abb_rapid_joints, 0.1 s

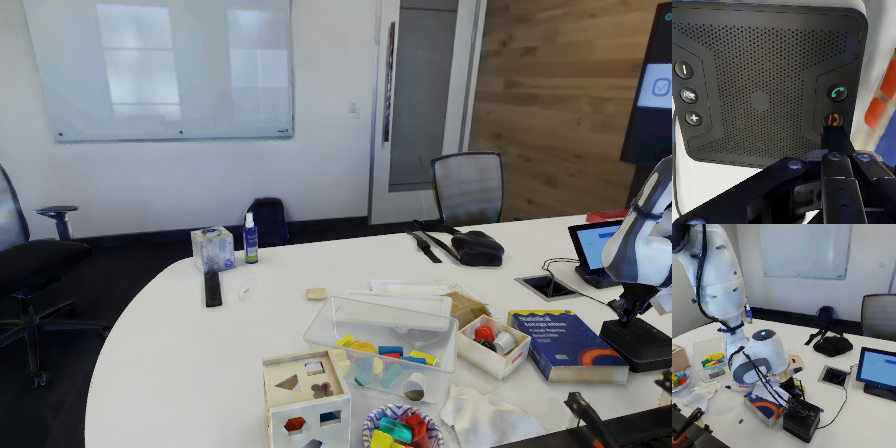R joints -37 44 0 -129 0 190 -33, 452 -337 100, 22 -17 -96, 10 98 -15, 0. Camera -152 610 667, 89 -28 -35, -29 -96 2
MoveAbsJ [-36.6,43.6,-0.3,-129.3,0.1,189.6,-33.3], vmax, fine, tool0;
g_MoveTo 0.3;

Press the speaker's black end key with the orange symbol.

MoveAbsJ [-37.3,45.8,0.2,-127.4,-0.1,190.5,-33.3], vmax, fine, tool0;
